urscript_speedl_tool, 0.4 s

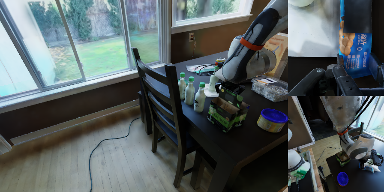R 426 472 660, 9 98 19, 91 -1 -42, 39. Camera 494, -4 54 84, 100 8 0

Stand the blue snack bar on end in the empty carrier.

speedl(in_tool([0.020, -0.005, -0.117, 0.26, -0.51, 0.44]), a=5)
rq_move(182)
